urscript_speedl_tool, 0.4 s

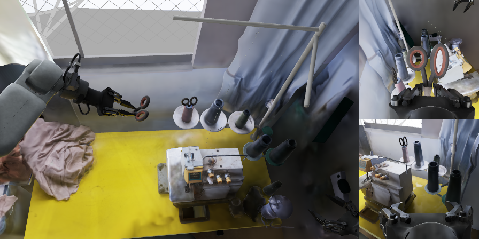R 549 832 172, -45 57 68, 83 0 55, 89. L -82 753 443, 83 56 2, -10 18 -98, 23. Camera 1191, 9 87 49, 100 -10 0

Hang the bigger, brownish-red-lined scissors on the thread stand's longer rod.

speedl(in_tool([0.000, 0.000, 0.000, 0.00, 0.00, 0.00]), a=5) # right
rq_move(0) # right
speedl(in_tool([0.203, -0.164, -0.105, 0.29, 0.63, -0.21]), a=5) # left
rq_move(255) # left
